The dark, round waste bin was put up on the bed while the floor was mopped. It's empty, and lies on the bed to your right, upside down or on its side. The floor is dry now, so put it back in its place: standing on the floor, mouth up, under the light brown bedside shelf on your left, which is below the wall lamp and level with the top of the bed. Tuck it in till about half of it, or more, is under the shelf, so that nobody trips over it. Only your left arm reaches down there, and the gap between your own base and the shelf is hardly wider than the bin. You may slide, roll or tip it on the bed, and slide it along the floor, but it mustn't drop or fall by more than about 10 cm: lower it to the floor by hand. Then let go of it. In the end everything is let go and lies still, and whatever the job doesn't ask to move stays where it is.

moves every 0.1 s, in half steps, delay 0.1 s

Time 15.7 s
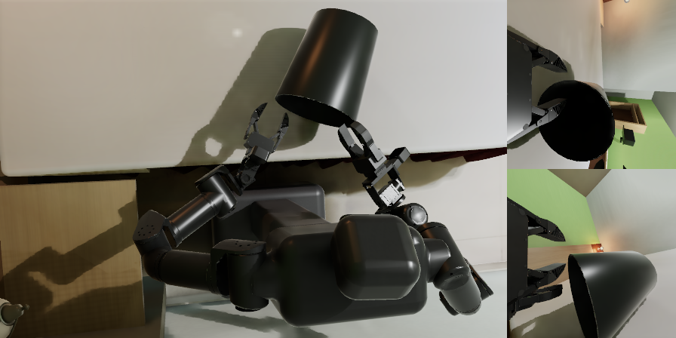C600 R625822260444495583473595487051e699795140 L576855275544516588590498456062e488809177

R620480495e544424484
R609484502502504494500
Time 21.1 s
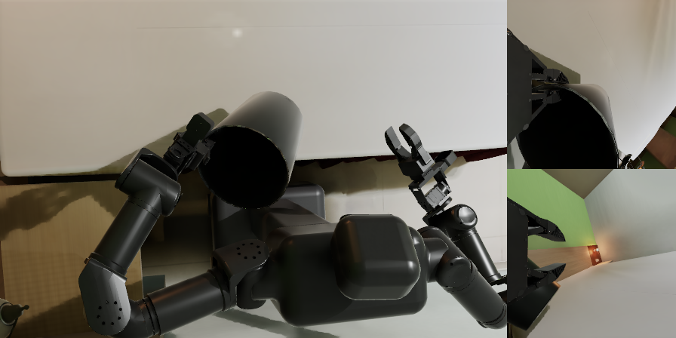C600 R652818259445497583475596487051e709778137 L520822249543587525575481437009e468728166

L455460456490506515493
L469470467493504510493
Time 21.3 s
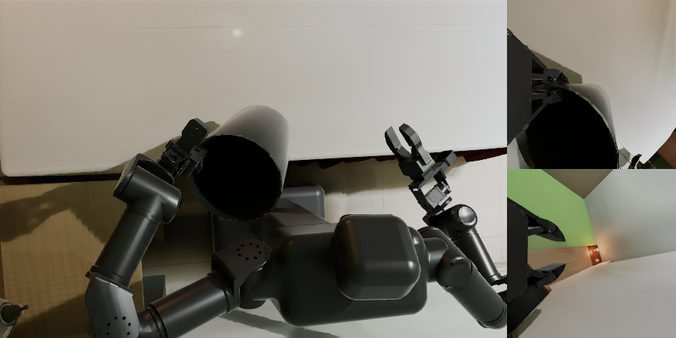C600 R652818259445497583475596487051e709778137 L516819245539590521575482436008e470724163

L478478478497504508493
L489486491
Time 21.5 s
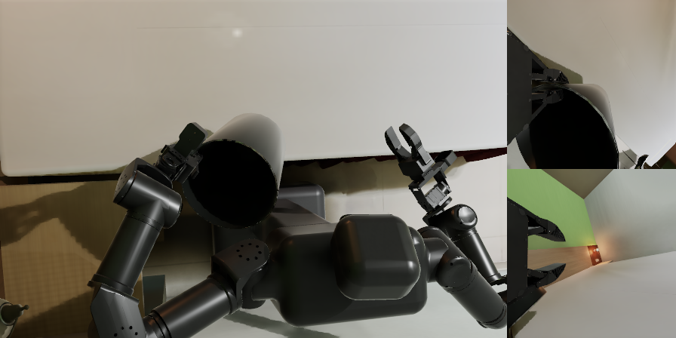C600 R652818259445497583475596487051e709778137 L513817241536591519575483436008e472720161

L498492499
L503496502
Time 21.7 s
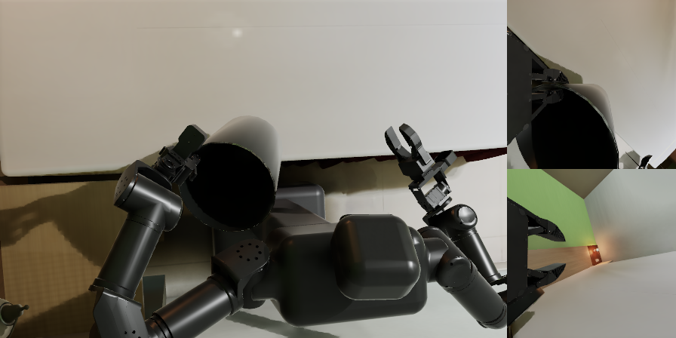C600 R652818259445497583475596487051e709778137 L512816241535592518574484435008e472719160

L503496502
L503496502
L503496502
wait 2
